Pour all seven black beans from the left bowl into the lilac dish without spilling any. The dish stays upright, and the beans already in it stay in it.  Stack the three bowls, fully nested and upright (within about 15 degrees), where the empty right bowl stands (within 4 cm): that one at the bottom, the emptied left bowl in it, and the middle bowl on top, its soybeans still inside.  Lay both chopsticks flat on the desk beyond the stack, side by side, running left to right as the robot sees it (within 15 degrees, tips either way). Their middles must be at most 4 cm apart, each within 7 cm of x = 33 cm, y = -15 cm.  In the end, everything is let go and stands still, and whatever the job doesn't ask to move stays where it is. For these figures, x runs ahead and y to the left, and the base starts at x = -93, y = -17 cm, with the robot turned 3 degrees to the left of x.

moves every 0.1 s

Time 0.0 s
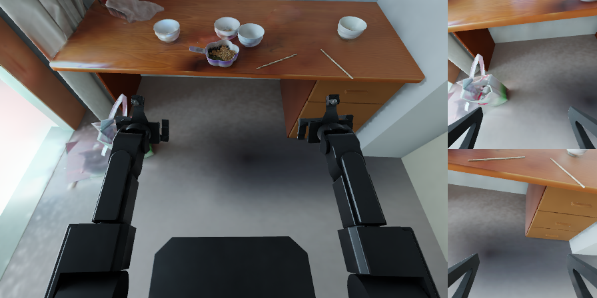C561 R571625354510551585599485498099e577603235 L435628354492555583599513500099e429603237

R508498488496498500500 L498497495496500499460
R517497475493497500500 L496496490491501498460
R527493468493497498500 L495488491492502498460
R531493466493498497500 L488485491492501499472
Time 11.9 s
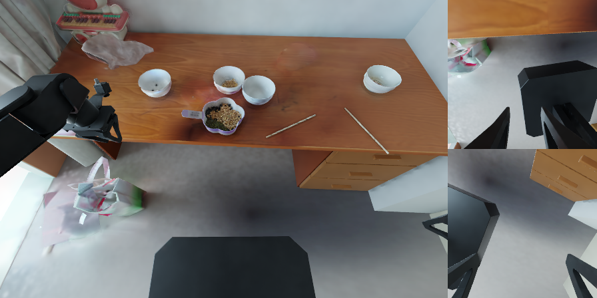C560 R622618274490596525592499540099e628556186 L425613321514599499599486491036e379557255

B520501500
B520501500
B521501500
B521501500
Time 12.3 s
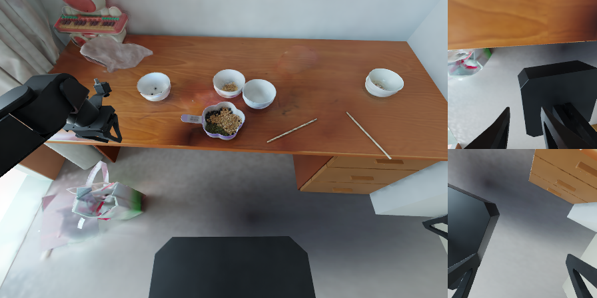C560 R623619273490596525592499540099e628557185 L426614321514599499599486490036e380558256

B521501500
B521502500
B520502500
B520502500
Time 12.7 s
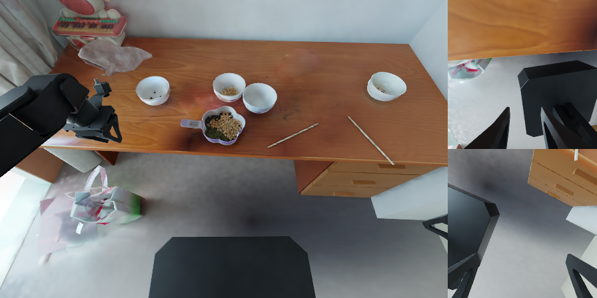C561 R623619271490596525592499540099e628558183 L426614319514599499599486491036e379558253

B520501500
B520501500
B520501500
B521501500
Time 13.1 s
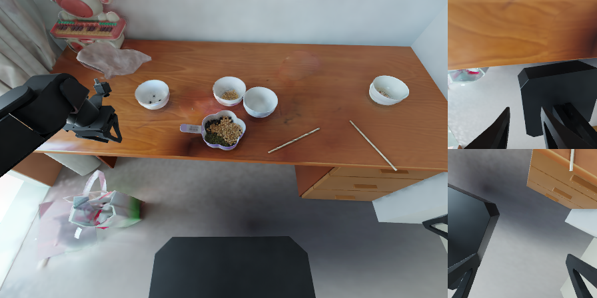C562 R622622271490596525591499541099e628560183 L424617317514599499599486492036e378561251

B521501500
B521501500
B521502500
B520502500
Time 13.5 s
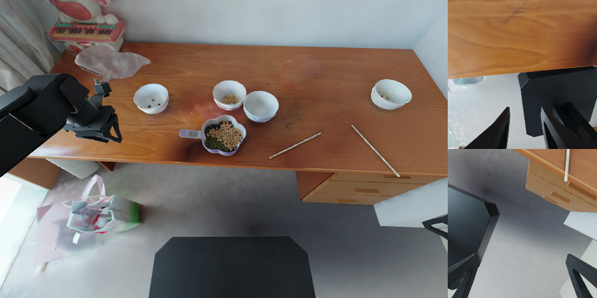C562 R620620270490596525592499540099e625559181 L423615318514599499599486490036e377559253

B520502500
B520501500
B520501500
B521501500
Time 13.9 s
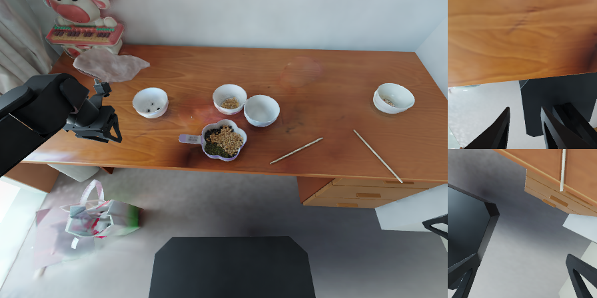C561 R625620269490596525592499540099e631558181 L427614316514599499599486491036e381559250

B521501500
B521501500
B521501500
B520501500
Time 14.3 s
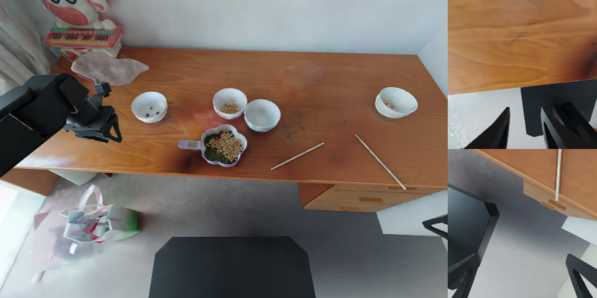C560 R623623276490596525592499539099e628562188 L426618325514599499599486490036e379562260

B520502500
B520502500
B520502500
B521501500
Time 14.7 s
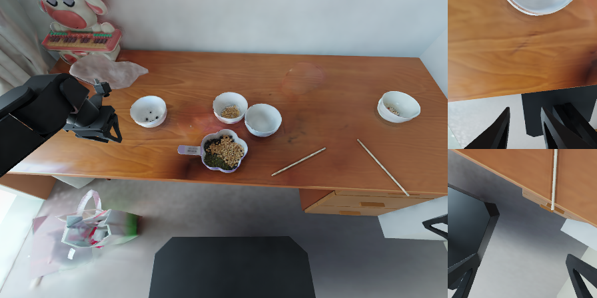C561 R624619275490596525591499540099e630558187 L427614321514599499599486491036e380558255

B521501500
B521501500
B521501500
B520501500
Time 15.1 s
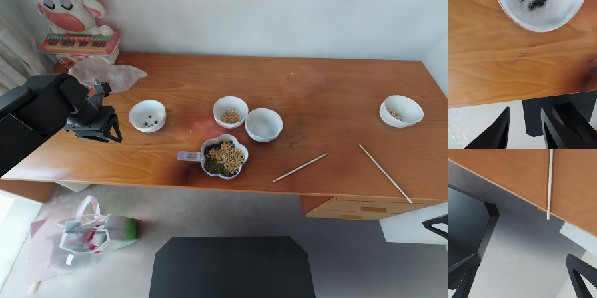C560 R624618274490596525591499541099e630556186 L427613320514599499599486492036e381557254

B520501500
B520501500
B520502500
B520502500
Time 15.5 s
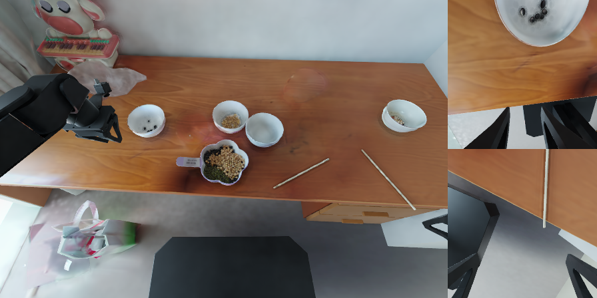C560 R623618275490596525591499541099e630557187 L426613321514599499599486492036e380558255

B521502500
B521501500
B521501500
B521501500
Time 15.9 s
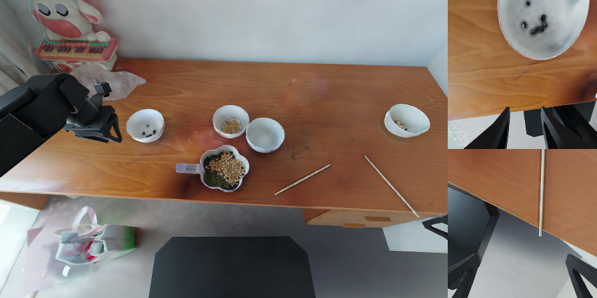C561 R623620271490596525592499539099e628558183 L426614320514599499599486490036e379559255

B520501500
B520501500
B520501500
B520502500
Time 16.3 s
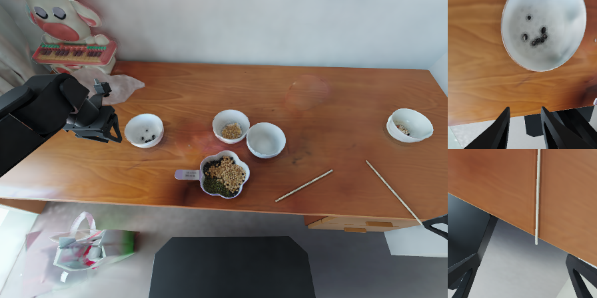C560 R621618273490596525592499540099e627556185 L424612320514599499599486491036e378557254

B521502500
B521502500
B521501500
B521501500
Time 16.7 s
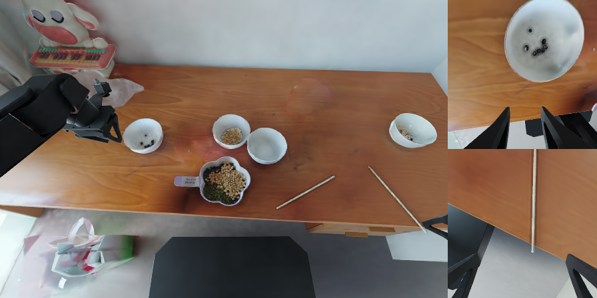C560 R622616271490596525591499541099e629555183 L425611316514599499599486492036e379556250

B520501500
B520501500
B520501500
B520501500
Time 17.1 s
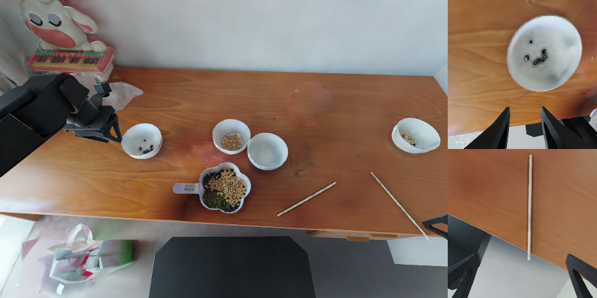C561 R621618271490596525592499540099e627557183 L424613319514599499599486491036e378557253

B521501500
B521502500
B521502500
B521502500
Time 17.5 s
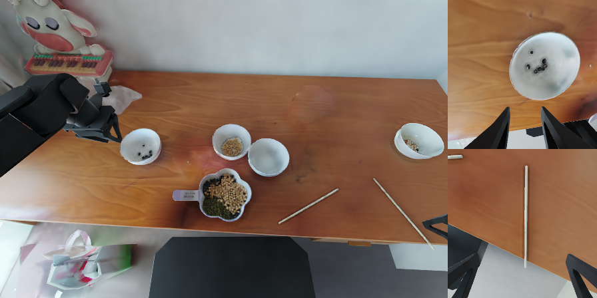C560 R624618274490596525591499540099e630557186 L426613320514599499599486491036e380558254

B515501500
B510501500
B506501500
hold
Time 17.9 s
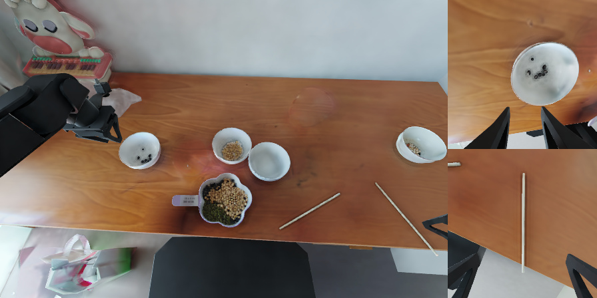C561 R622620270490596525592499540099e628559182 L425615318514599499599486491036e379559252

hold
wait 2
L496511504
L492523508
L491521504
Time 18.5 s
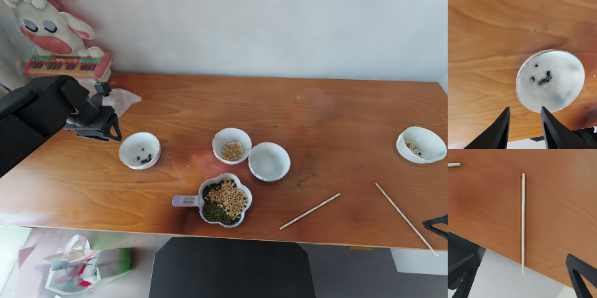C561 R622620270490596525592499540099e628559182 L423618320514599501599486490036e379559253

L496522501497498499500e500494508
L499523500e500492509
L490520501499500503500
L488513503500498503500
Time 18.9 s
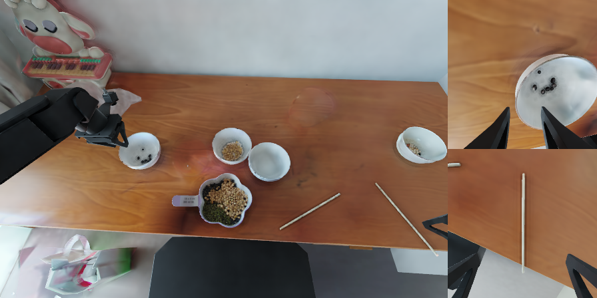C561 R622620270490596525592499540099e628559182 L424626320516599500598484490036e380559255

L492512501
L496512500e500496505
L499512499e500495506
L498508499
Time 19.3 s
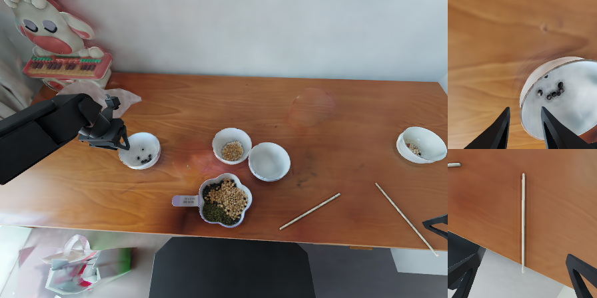C561 R622620270490596525592499540099e628559182 L423630320515599499598485490036e380558256

L496507501
L497508501
L497508500
L500506499
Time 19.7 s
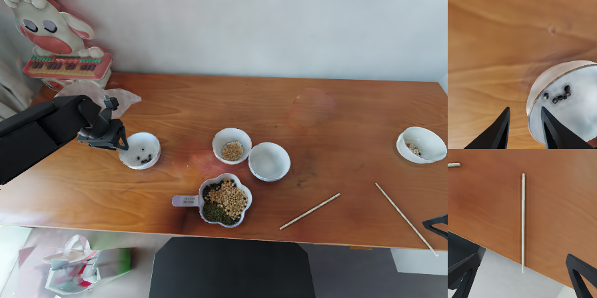C561 R622620270490596525592499540099e628559182 L422631321514599500599486491036e380558257

L502504498e500498503
L503504498e500498503
hold
L499498502
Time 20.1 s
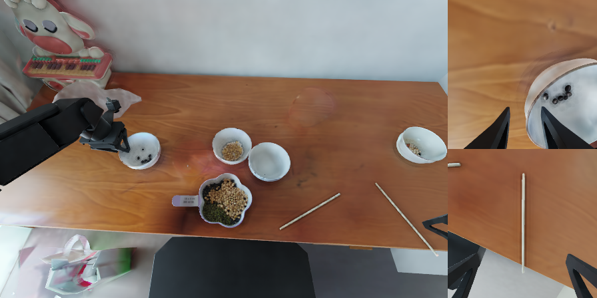C561 R622620270490596525592499540099e628559182 L422633320515599499599485491036e381558257

L499499502
L499499502
hold
hold
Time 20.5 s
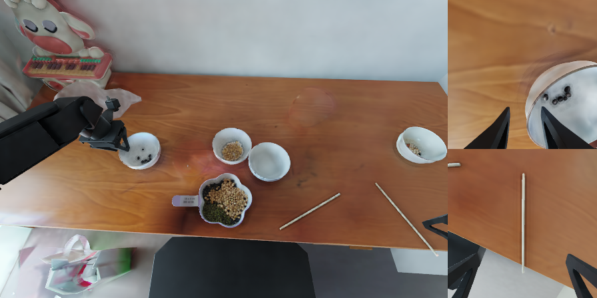C561 R622620270490596525592499540099e628559182 L422632321514599499599486491036e381558257

hold
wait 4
L500500500500500500464
L500500500500500500464
L500500500500500500480
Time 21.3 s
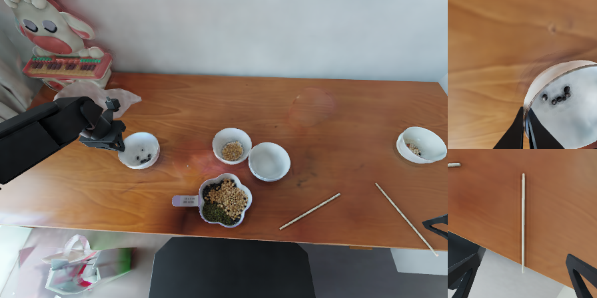C561 R622620270490596525592499540099e628559182 L422633321514599499599486491005e381558257

hold
hold
hold
L500490500
L500480500
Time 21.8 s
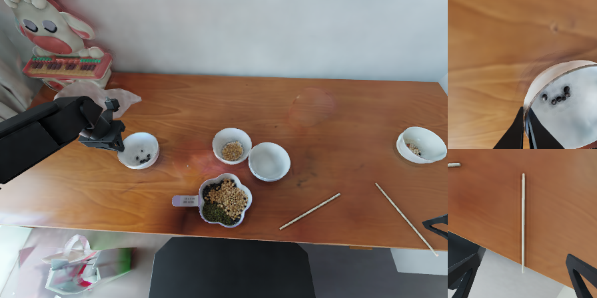C561 R622620270490596525592499540099e628559182 L422632320514599498599486492005e380557257

L501467501
L501459502
L502459504503501499496
L502461505503501499496e491476501
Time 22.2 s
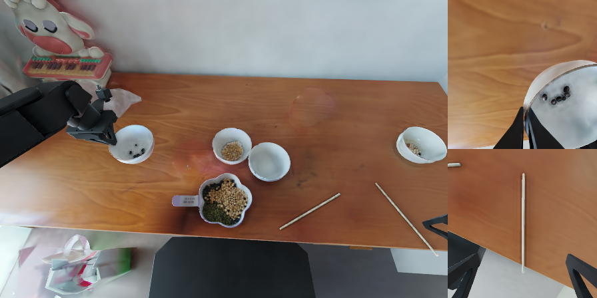C561 R622620270490596525592499540099e628559182 L422620320514599497599486493005e378552257

L503474504503501499496e494481502
L499487502
L501498497
L501499496
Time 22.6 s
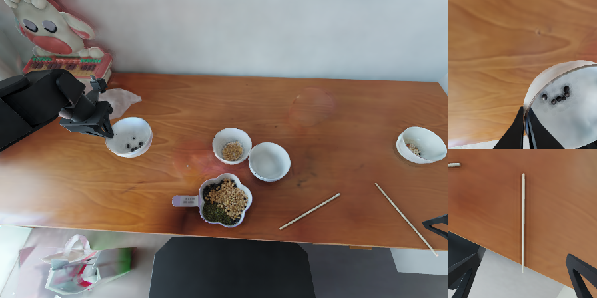C561 R622620270490596525592499540099e628559182 L422615321514599499599486492005e377548258

L501498497
L501498497
L500499498
hold
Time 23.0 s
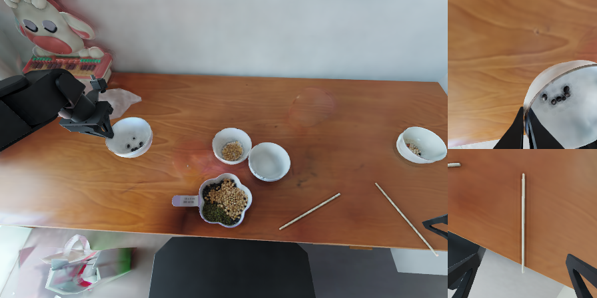C561 R622620270490596525592499540099e628559182 L422615321514599499599486492005e376548258

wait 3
L514499496504500499496
L529498493508499499496
L529498491506502499496
L534497493507503498496
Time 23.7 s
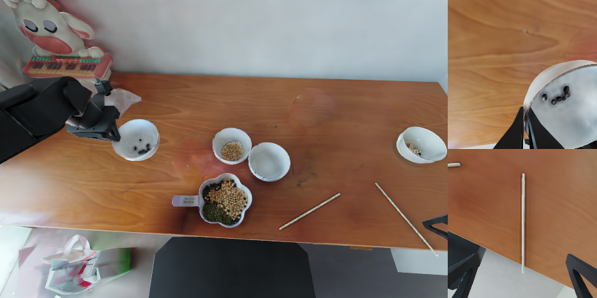C561 R622620270490596525592499540099e628559182 L428614319513599509599488493005e377550256

L538498495510500498496
L550499489510502496496
L541499491506503497496
L538498491506503497496
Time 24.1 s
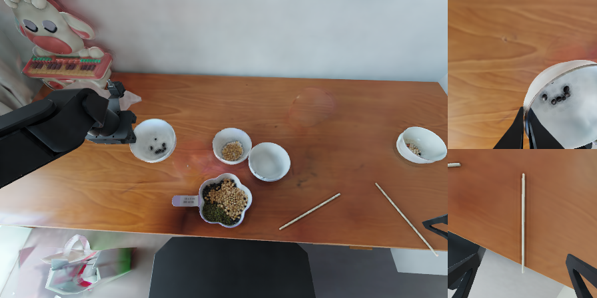C561 R622620270490596525592499540099e628559182 L440613317513597522599488493005e379555257

L538499493509501498496
L549500487509502497496
L541501489505503497496
L539499489505503496496
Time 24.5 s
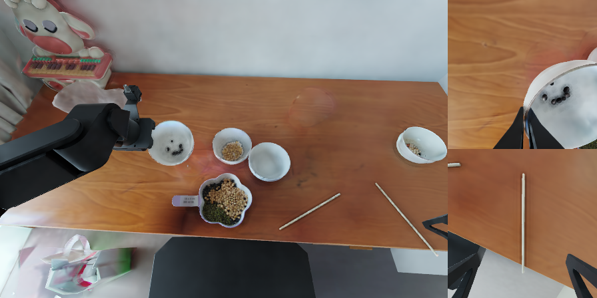C561 R622620270490596525592499540099e628559182 L451612315513593534599489493005e385562261

L536498492509500498496
L549499488509502497496
L542501487505504496496
L538500489506503497496
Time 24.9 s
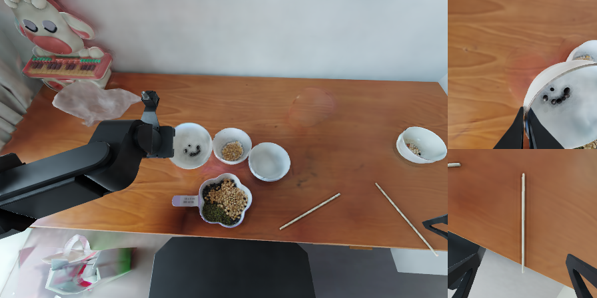C561 R622620270490596525592499540099e628559182 L463612312513588545599489493005e393569265

L535499491509500499496
L550499487508503497496
L541498490505503497496
L535497492508502497496e529523505
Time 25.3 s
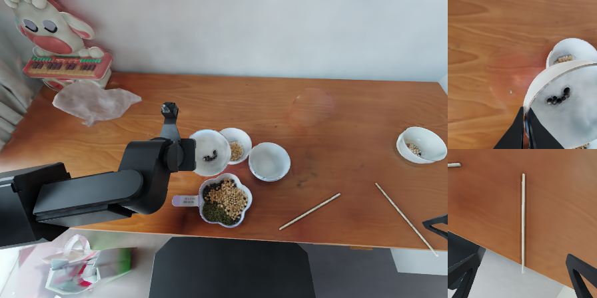C561 R622620270490596525592499540099e628559182 L475612309513582556599489492005e403577270

L535493495515500499496e534528501
L536505486507501498496
L524513481508503499496
L505507488516500500496
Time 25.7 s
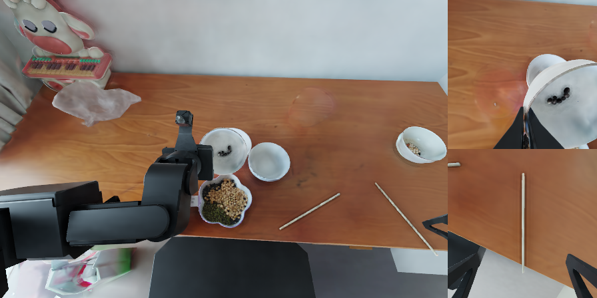C561 R622620270490596525592499540099e628559182 L484609306515568572599489490005e411585266

L502511482515500500496e500532446
L501511481516500501496e499530439
L496514483515497500496
L499510487517499500496
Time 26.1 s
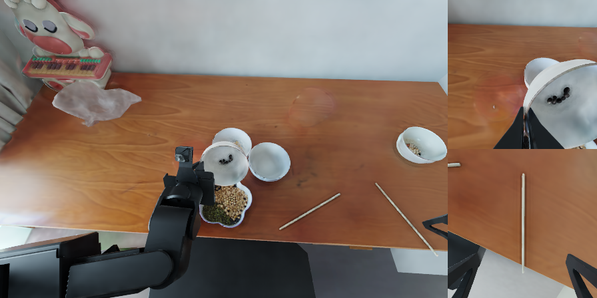C561 R622620270490596525592499540099e628559182 L485612299516545588599492486005e410595245

L498508490517498500496
L496510487516498501496e501510455
L498513486515499502496e502509458
L496513487515497501496
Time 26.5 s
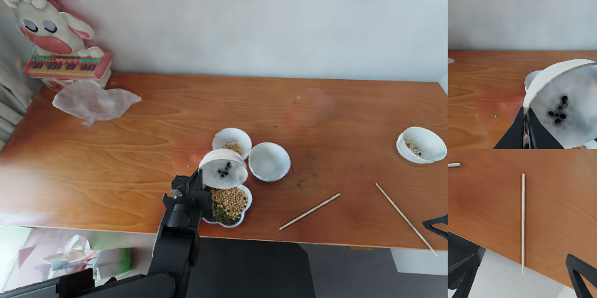C561 R622620270490596525592499540099e628559182 L484612295515522596599495485005e410598231

L500509490514499501496
L501506492514498501496
L503504493513499500496
L504505494511499499496
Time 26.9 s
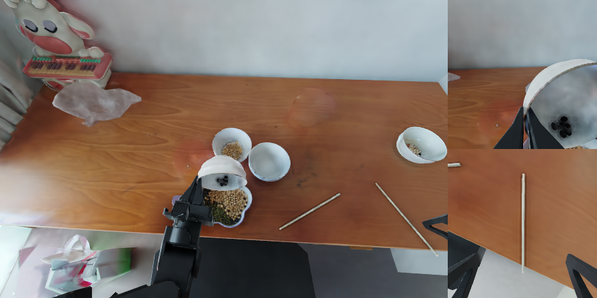C561 R622620270490596525592499540099e628559182 L484613291515499599599500485005e411599223

L502504494511498500496
L502504494511498500496
L504503494511499499496
L502503495511499500496
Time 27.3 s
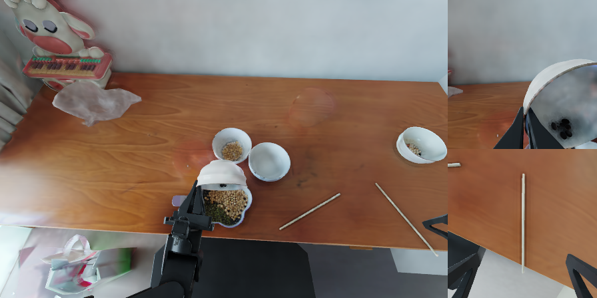C561 R622620270490596525592499540099e628559182 L484612289515481597599502485005e412600219

L503502495510499500496
L503501495510499500496
L503500494511499499496
L502501495511498499496e513505488
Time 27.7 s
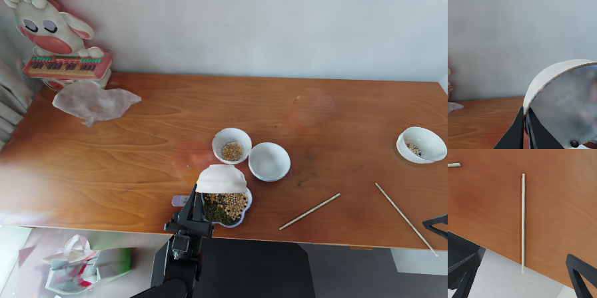C561 R622620270490596525592499540099e628559182 L484610286515461591599505486005e414601216

L503503498505498500496e511504490
L503505499
L503501500
L503499500
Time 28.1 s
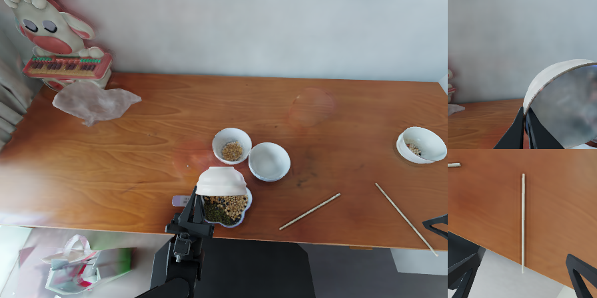C561 R622620270490596525592499540099e628559182 L484612285514460590599506487005e416602214

L503499500
L503500500
L503500500
hold
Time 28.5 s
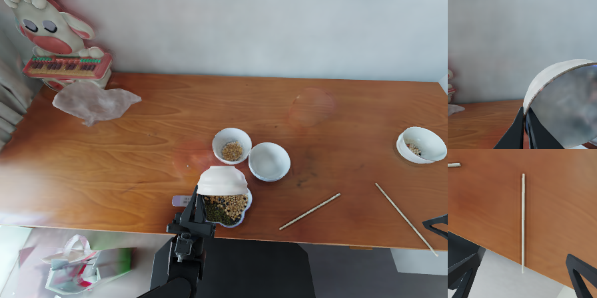C561 R622620270490596525592499540099e628559182 L484611285514459590599505487005e417602214

hold
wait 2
L501499505495502501496
L503499508490505502496
L503492510488508501496
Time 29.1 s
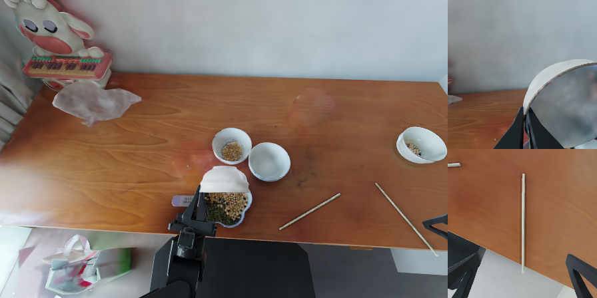C561 R622620270490596525592499540099e628559182 L485615287517473595599505484005e415601215

L503487515487509502496
L503483518489509502496
L504483517488509501496
L504485515487509502496
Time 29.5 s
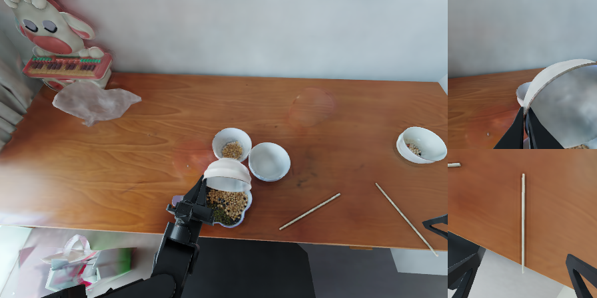C561 R622620270490596525592499540099e628559182 L487614293528498596596504472005e408597224

L504484515487509502496
L504484516487509501496
L503484516487509501497
L504486516487509502497e486485525
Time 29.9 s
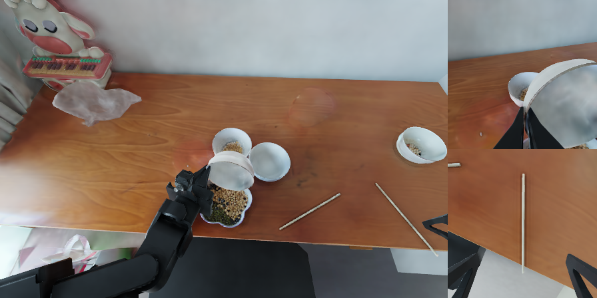C561 R622620270490596525592499540099e628559182 L490613298539522589592498460005e402593235

L505486516488509503496e488486525
L507487518488508504496
L507486521490509506496
L511487521491510507497
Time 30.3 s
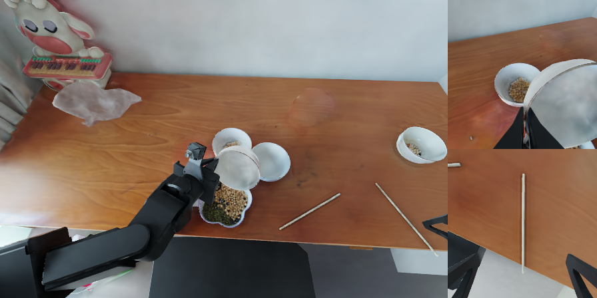C561 R622620270490596525592499540099e628559182 L494612303548545576586495449005e401589246

L512491518490510508497
L515492517490510508497
L518493516490511507497
L520495517490511507497
